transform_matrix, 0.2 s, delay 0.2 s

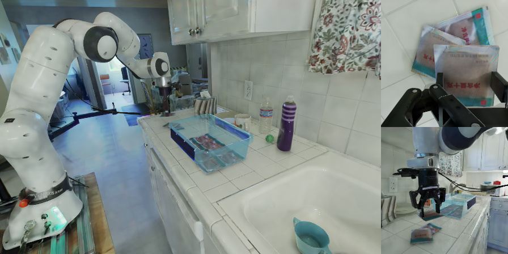R 592 292 89, -3 -8 -100, -51 -85 8, 64. Camera 156 -695 438, 47 79 -38, 84 -53 -7
matrix: 0.858 -0.513 -0.027 0.592 -0.513 -0.854 -0.082 0.292 0.019 0.085 -0.996 0.089; gripper: 0.064

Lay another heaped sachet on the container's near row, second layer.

matrix: 0.843 -0.538 -0.016 0.597 -0.538 -0.842 -0.047 0.305 0.012 0.048 -0.999 0.097; gripper: 0.054
